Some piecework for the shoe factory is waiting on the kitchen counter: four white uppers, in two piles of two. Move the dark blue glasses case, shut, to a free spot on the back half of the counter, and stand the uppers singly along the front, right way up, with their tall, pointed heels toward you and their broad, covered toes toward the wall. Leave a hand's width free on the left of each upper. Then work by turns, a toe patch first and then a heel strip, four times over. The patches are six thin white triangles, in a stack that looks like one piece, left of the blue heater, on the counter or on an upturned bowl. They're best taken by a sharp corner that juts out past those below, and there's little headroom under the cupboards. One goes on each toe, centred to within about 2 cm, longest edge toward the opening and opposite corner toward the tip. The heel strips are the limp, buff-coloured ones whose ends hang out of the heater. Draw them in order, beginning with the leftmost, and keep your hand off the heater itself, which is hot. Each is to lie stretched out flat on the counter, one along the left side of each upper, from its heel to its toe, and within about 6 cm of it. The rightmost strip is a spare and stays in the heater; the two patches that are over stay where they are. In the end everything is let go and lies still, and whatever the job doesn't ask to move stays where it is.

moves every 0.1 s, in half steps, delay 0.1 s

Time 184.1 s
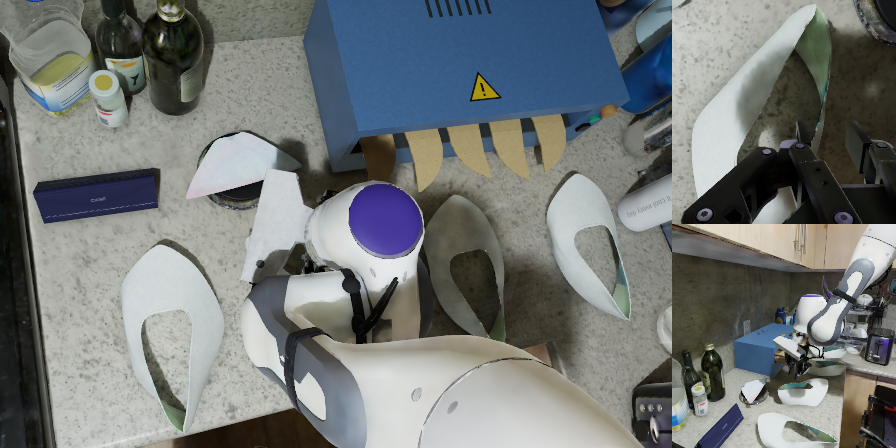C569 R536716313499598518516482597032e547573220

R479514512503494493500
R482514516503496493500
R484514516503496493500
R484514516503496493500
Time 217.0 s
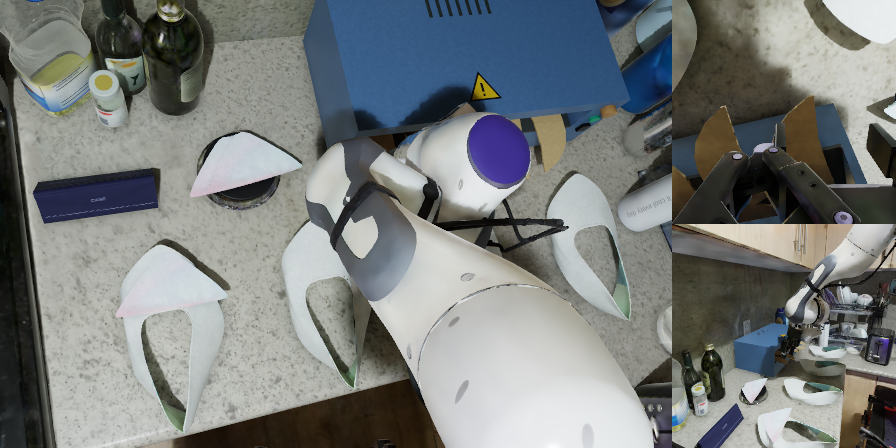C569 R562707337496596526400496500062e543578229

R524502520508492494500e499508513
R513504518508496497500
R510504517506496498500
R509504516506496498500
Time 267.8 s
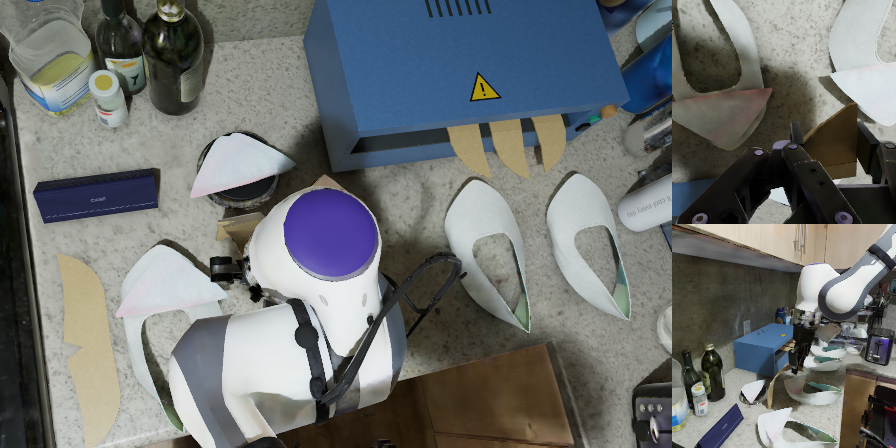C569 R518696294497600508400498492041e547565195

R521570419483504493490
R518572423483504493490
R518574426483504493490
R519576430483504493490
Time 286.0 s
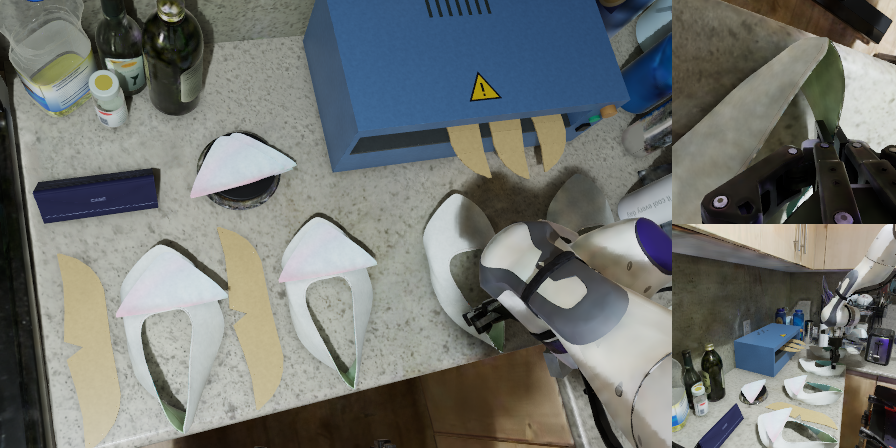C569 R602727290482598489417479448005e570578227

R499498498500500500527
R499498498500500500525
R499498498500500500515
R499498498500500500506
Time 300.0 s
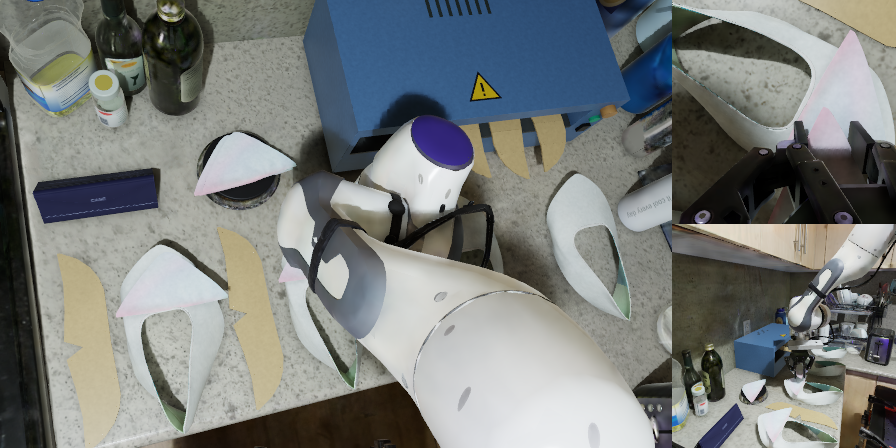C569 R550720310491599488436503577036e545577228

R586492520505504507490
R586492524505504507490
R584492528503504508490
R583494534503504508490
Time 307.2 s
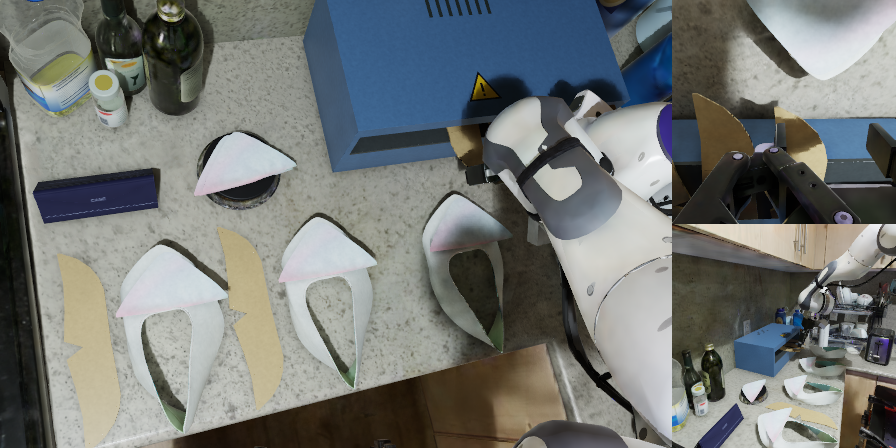C569 R604708344489597523404496472062e567585237

R515508528508482497500
R515508531509480496500
R517508530511478495500
R515508528508482494500
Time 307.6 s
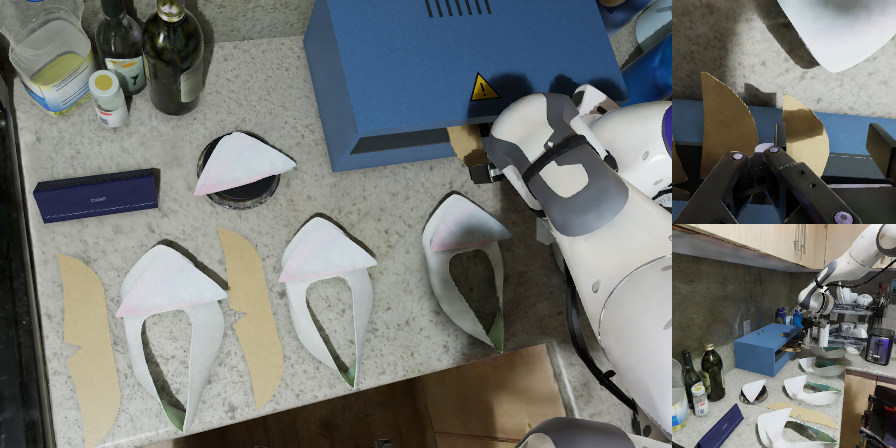C569 R605707346489596526407499463062e568585237

R512510523505488497500
R508510519503492498500
R507512517
R508512514
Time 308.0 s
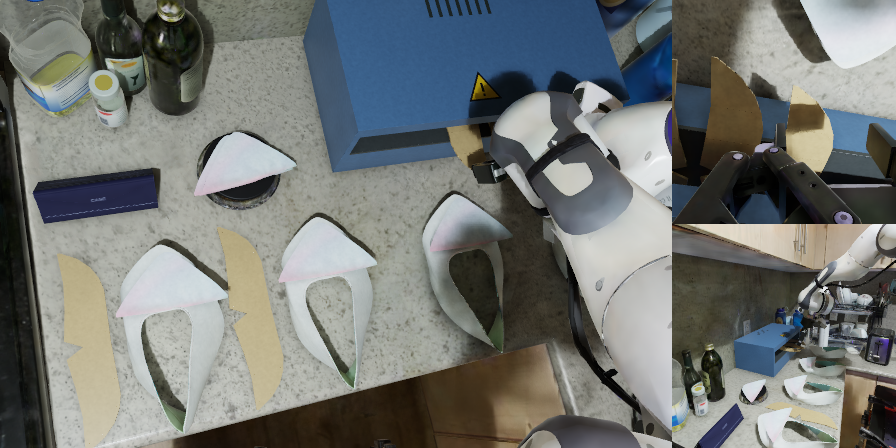C569 R605707347489596527409501458062e568586238

R508512514
R507512513
R507512513
R504510509
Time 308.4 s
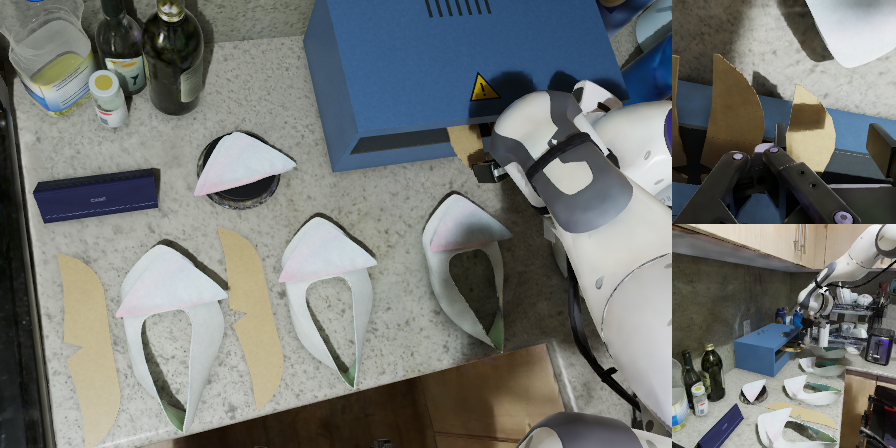C569 R606708348489595528409502458062e569586238

R502504506
hold
hold
R499496498
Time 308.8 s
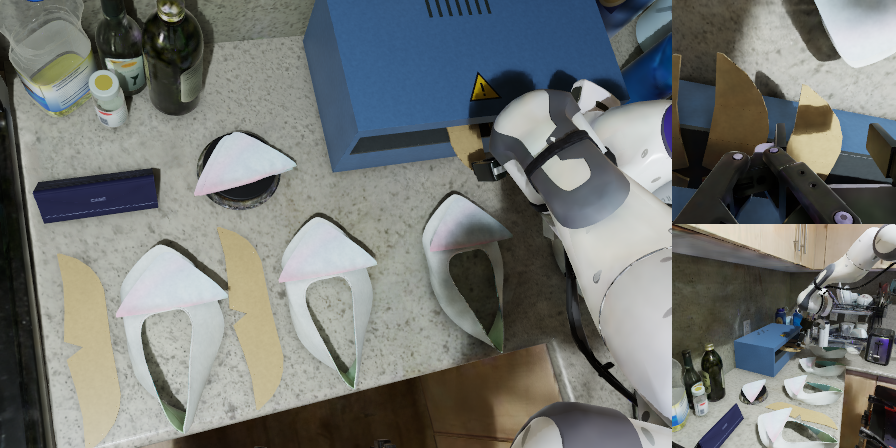C569 R607708349489595528409502458062e569588239

R498498497
R499498496
R499498496
R499498496
R499498496
R499498496
R499498496
R495522503
R493544510500502500500
R490566517
R492582523
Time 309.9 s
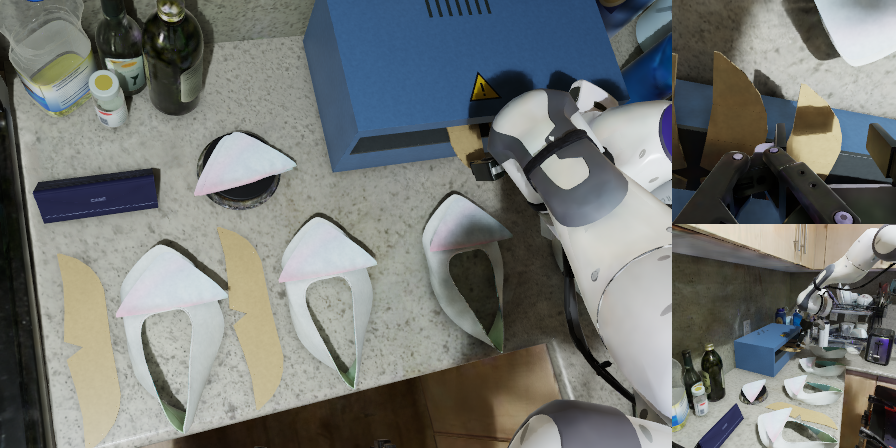C569 R606711349488595528409501458062e570589241

R495574523
R499560526
R503536525
R504518522
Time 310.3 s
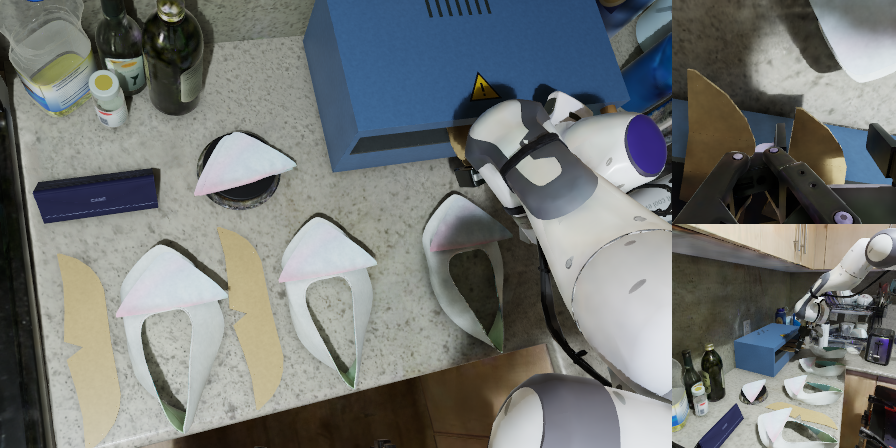C569 R604721350489596527409501458062e570593245

R504506519
R503502515
R502504513502500499460
R501506509500500500460
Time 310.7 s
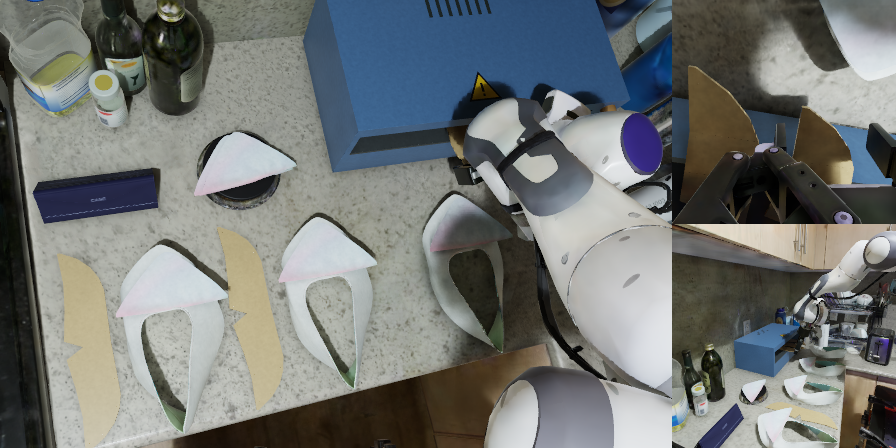C569 R605721352489595528409502458058e570595246

R500508507500500500460
R501506504500500500460
R501502502500502500460
R500500500500502500460
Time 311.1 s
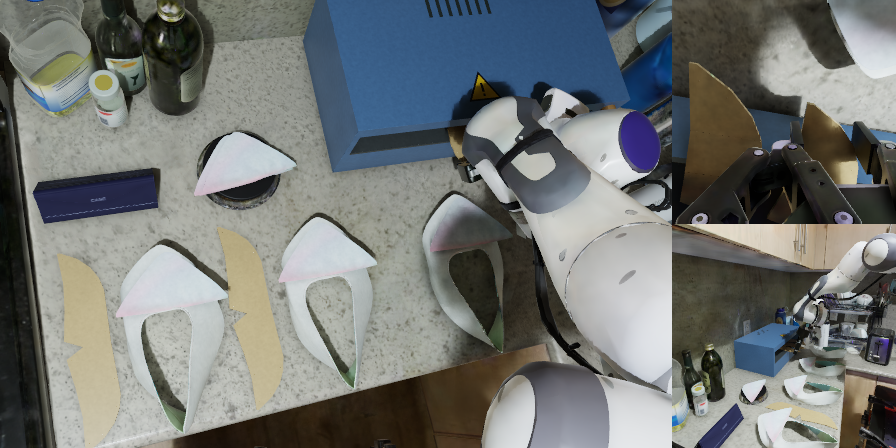C569 R605722353489595528409502458041e571595246

R500498500500500500460
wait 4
R506488474
R511476450
R516466427
R517456407
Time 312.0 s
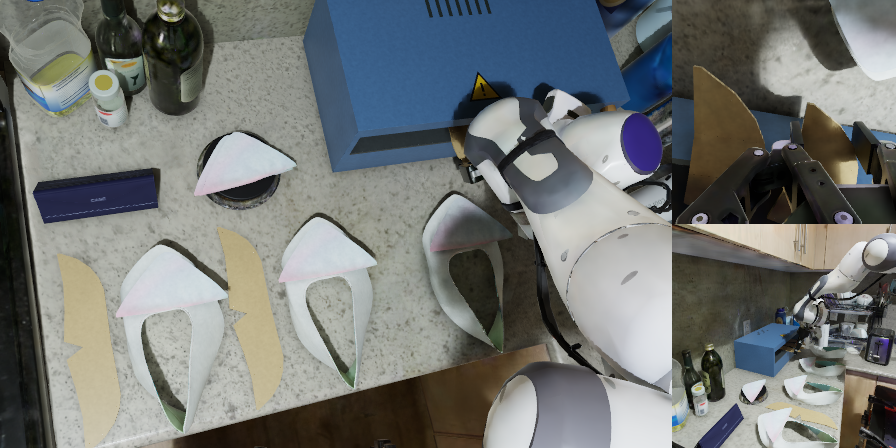C569 R606721351489595528409502459041e571594245

R514444399
R510436397
R504426403
R504420409
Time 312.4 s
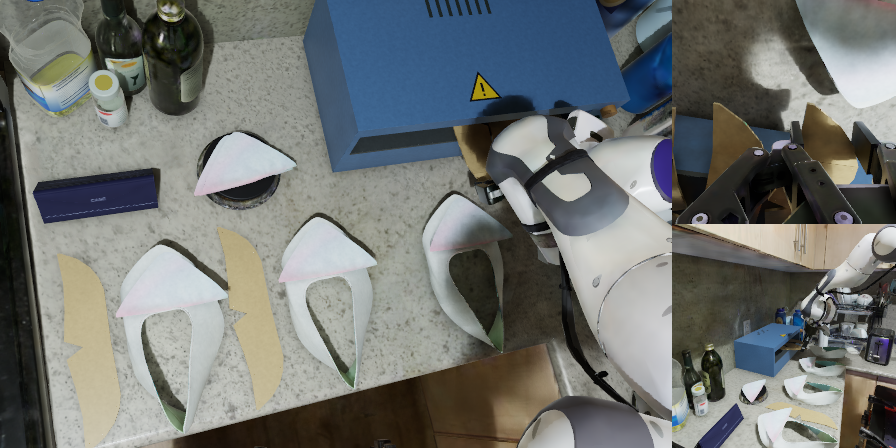C569 R610715341489595528409502459041e571587238

R497412421
R495406427
R490402438
R489402444
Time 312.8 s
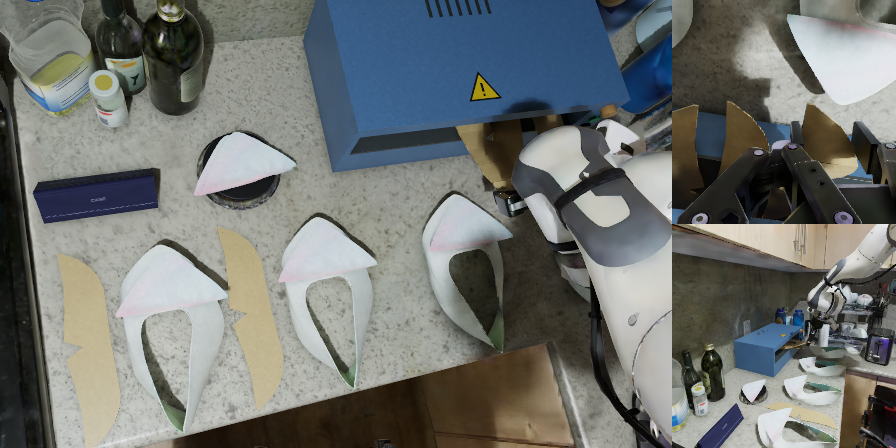C569 R612703335489595531409503460041e569579229

R483402453494498499490
R480404458493500500490
R474406467493502500490
R470408472493502500490
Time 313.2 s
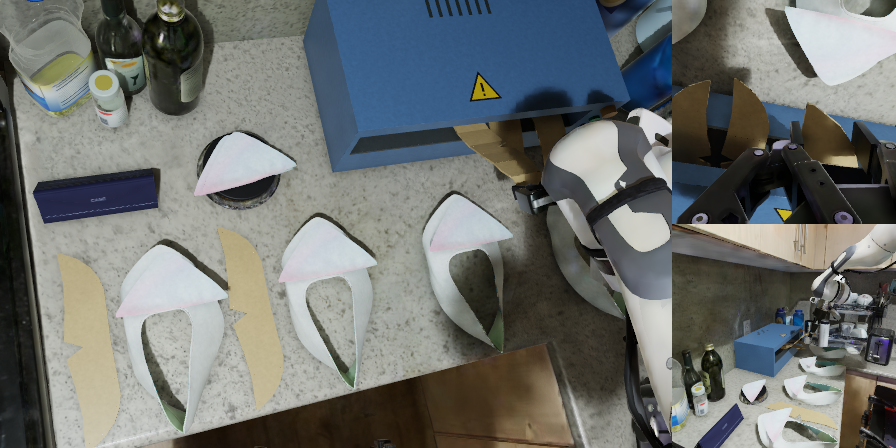C569 R611689333489594531409503458041e567574221

R469412481493502500490
R468414486492502499490
R470414492492502499490
R470414497492502499490
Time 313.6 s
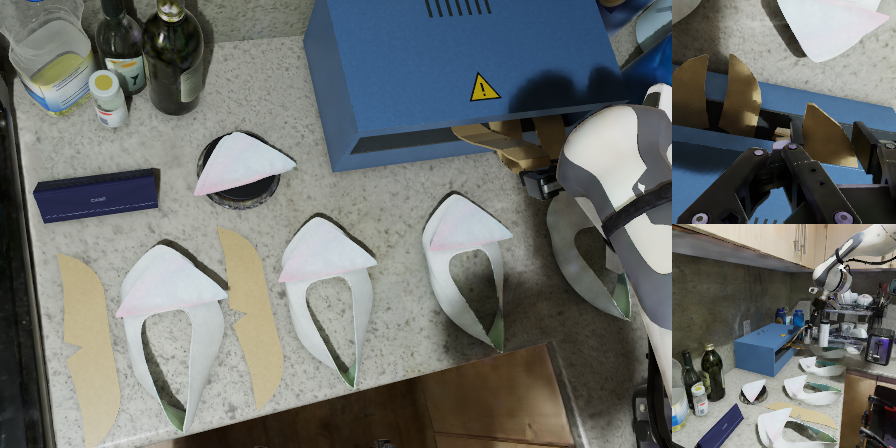C569 R606676334489594531409503458041e564571215

R473414500493502500490
R474414501492504499490
R485440493492504499490
R493464487492504499490
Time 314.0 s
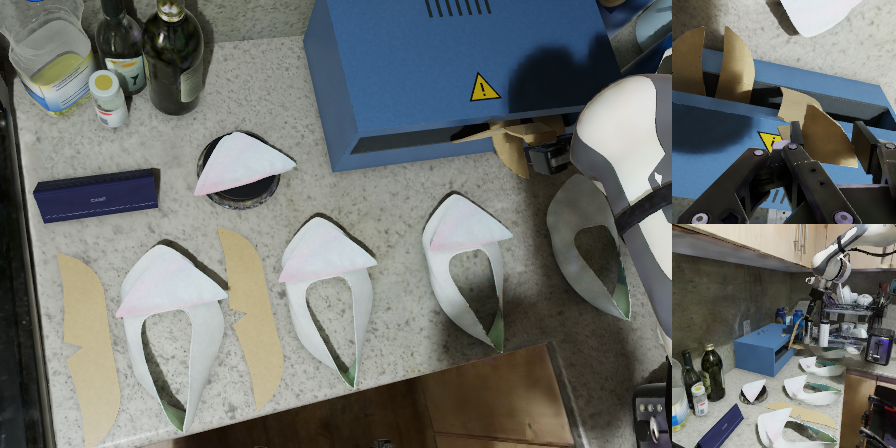C569 R601664337488594531410502457041e563570212

R502486482492504499490
R506498478492504499490
R506500478493504497490
R505500479493502497490
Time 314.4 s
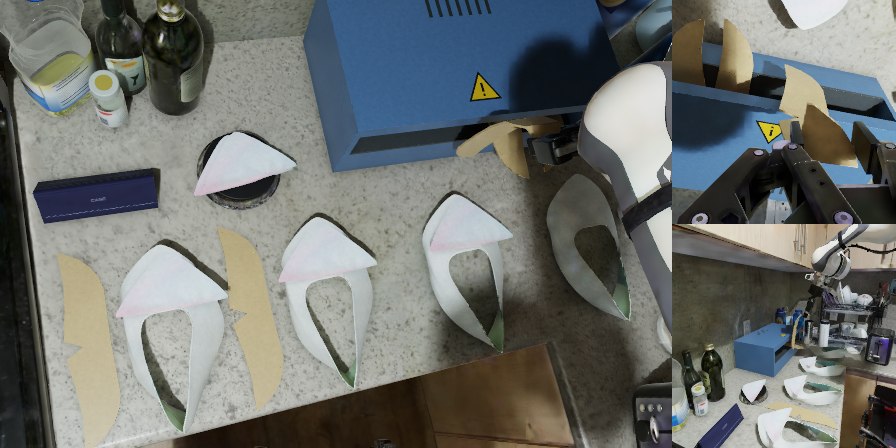C569 R601662337488595530409502458041e562569211

R502498482493502497490
R498496487
R497494492
R498496497
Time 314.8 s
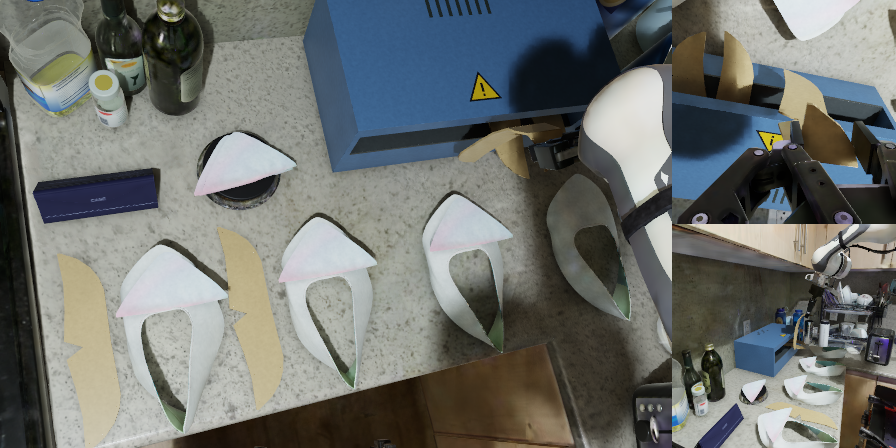C569 R601662335489596528409502459041e562569211

hold
hold
hold
hold
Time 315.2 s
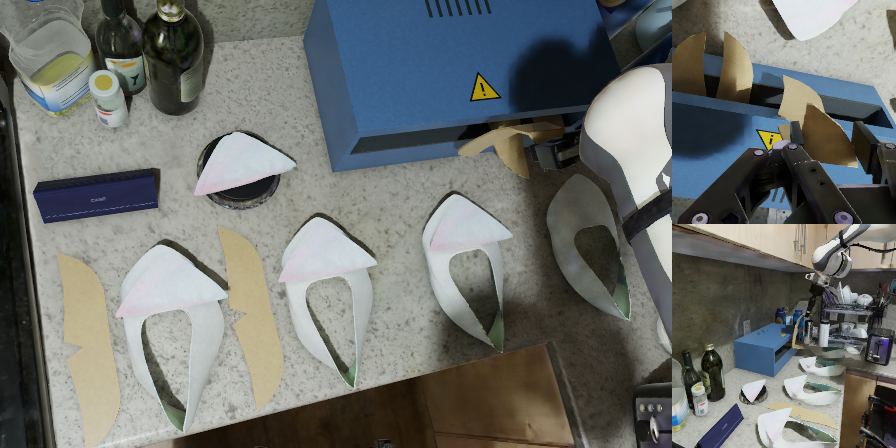C569 R601662335489595528409502459041e562569210

hold
hold
hold
hold
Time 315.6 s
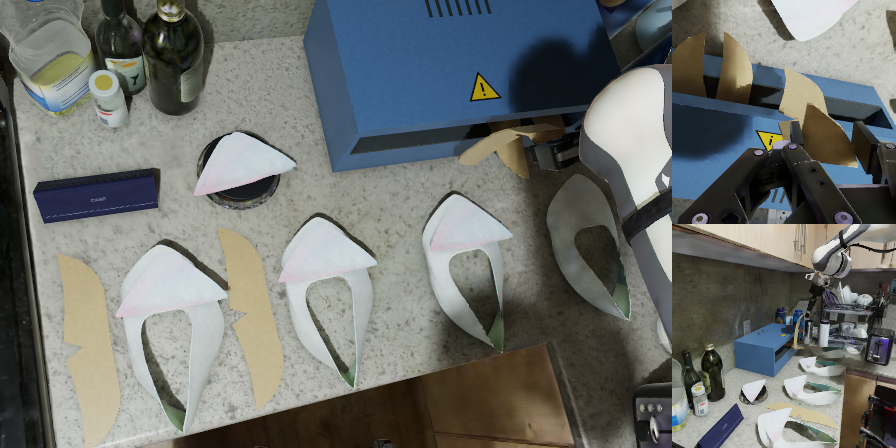C569 R601662335489596527409502459041e562569210

hold
hold
hold
hold
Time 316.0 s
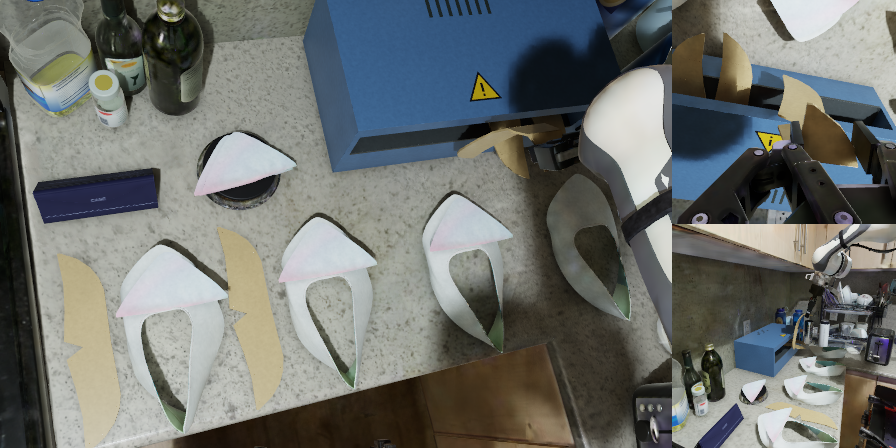C569 R601662335489596527409501459041e562569210

hold
hold
hold
hold
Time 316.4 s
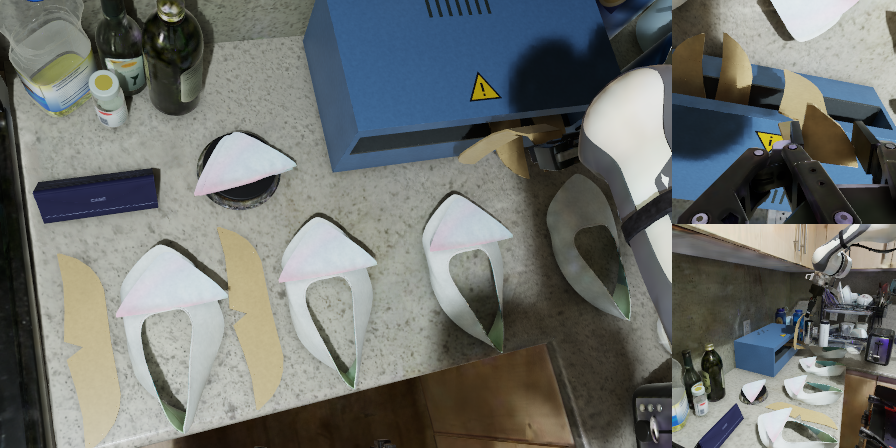C569 R601662335489596527409502459041e562569210

hold
hold
hold
hold
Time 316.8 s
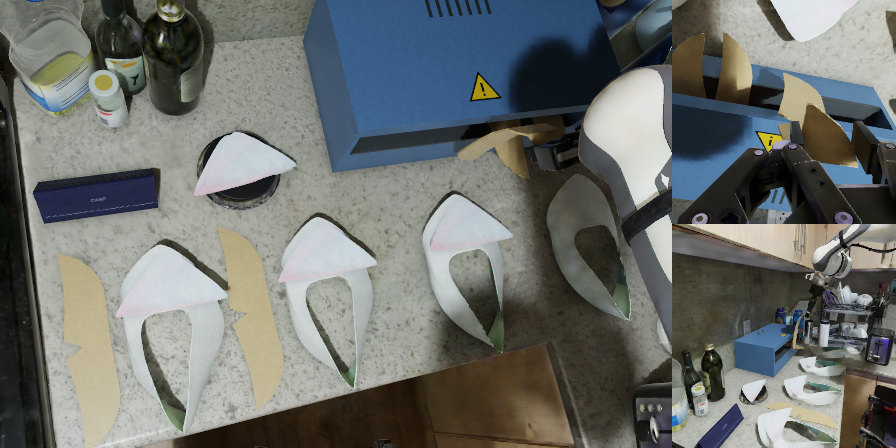C569 R601662335489596527409502459041e562569210

hold
hold
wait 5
R475502489
R448506478
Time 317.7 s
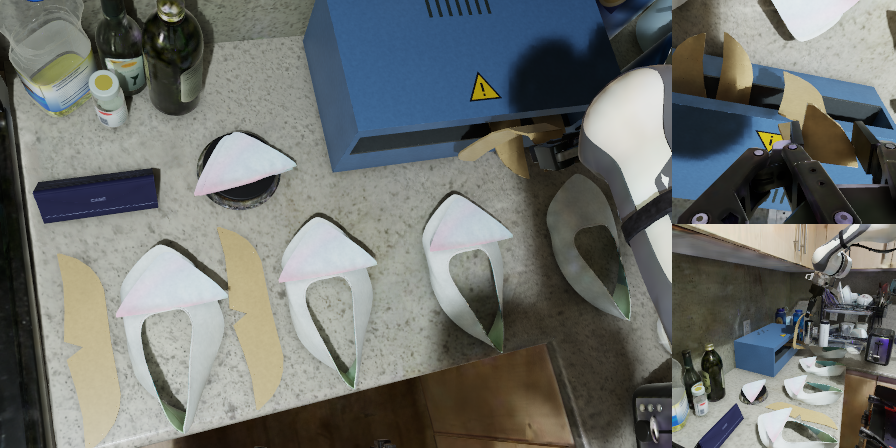C569 R601662335489596528409502459041e561569210

R422506467
R408504458
R406504452500506500490
R408504448500506500490
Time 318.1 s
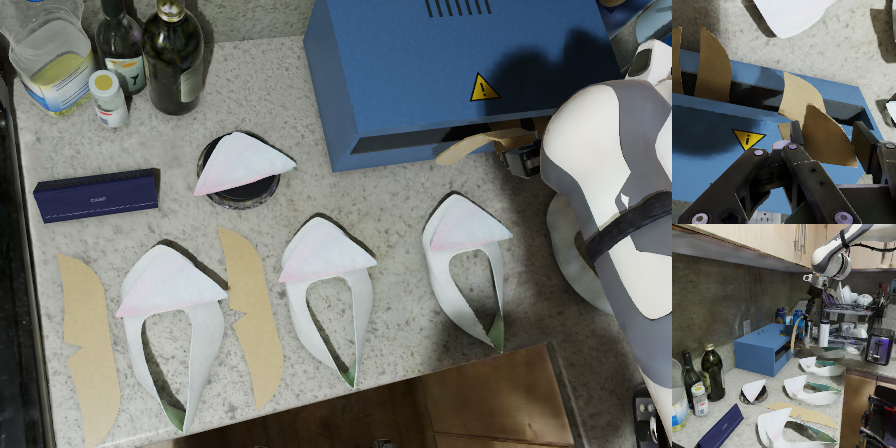C569 R589664332489596527410502457041e559567205

R416516447500508500490
R419528449497506500490
R441552459494506499490
R458570469492506499490
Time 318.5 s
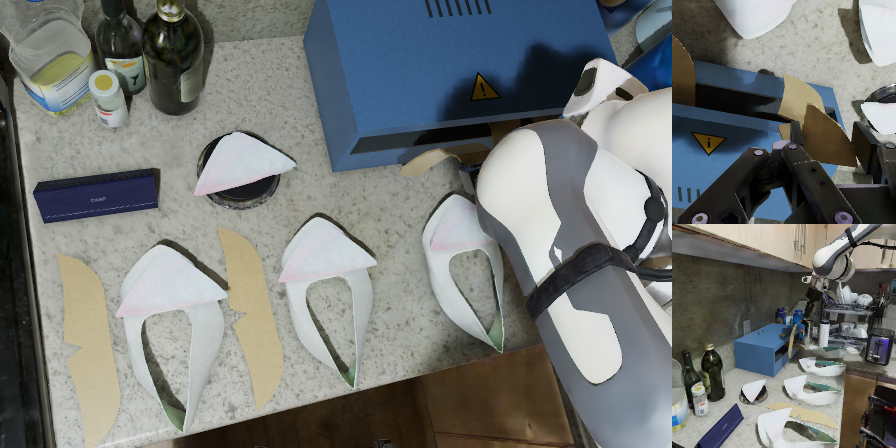C569 R577668326489596526409502458041e557566200

R481584477492506499490
R496592484490506497490
R507590475488506497490
R513584463485506496490
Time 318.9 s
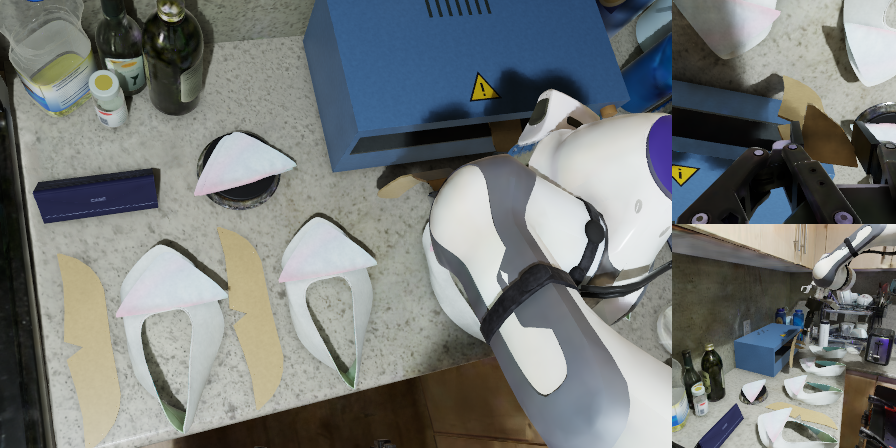C569 R574680321491597522409501458041e557566202

R518574450485506496490
R523566439485506496490
R525562433485506496490
R526560427485506496490
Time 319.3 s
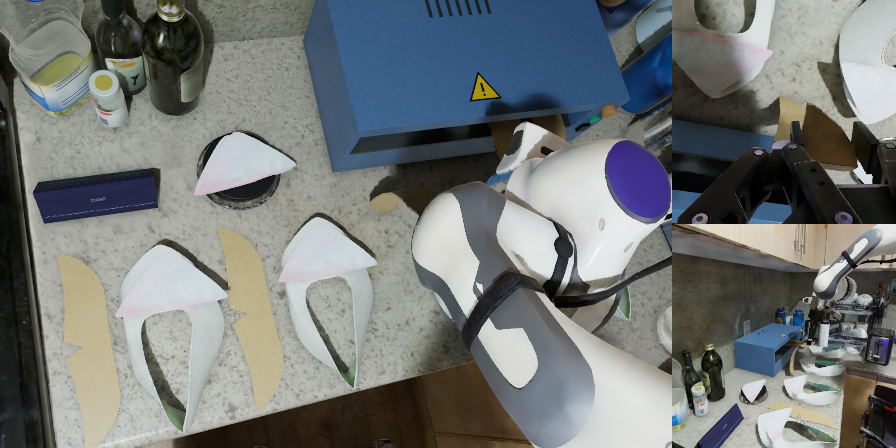C569 R576691313492599515409499458041e557567204

R525564428484506494490
R524566431484506494490
R524568434482506496490
R525572435482506496490
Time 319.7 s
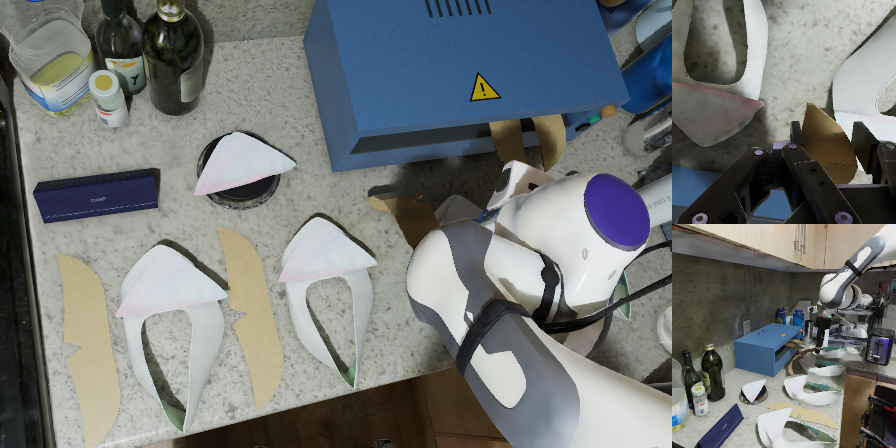C569 R578700302495600507409498458041e558567205

R526576440482506496490
R527578441484506494490
R526580444484506494490
R525582445484506494490
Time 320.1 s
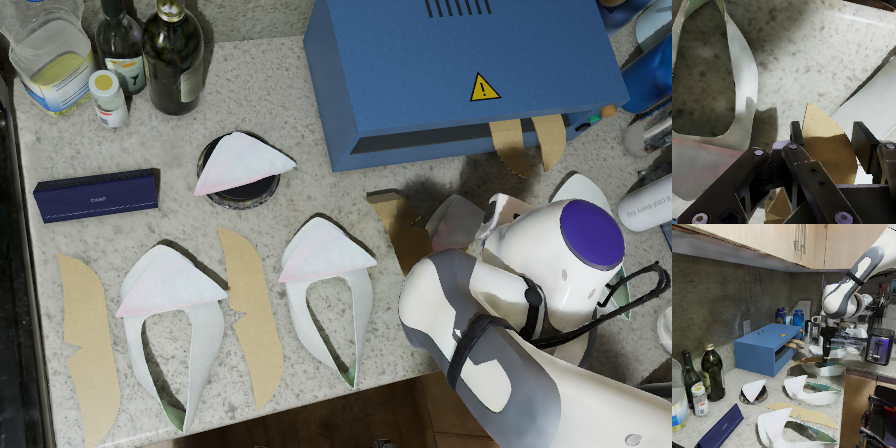C569 R580711293497600498409496458041e559568209

R524584448482506496490
R524586451481506494490
R524584458483506493490
R523578464484506494490
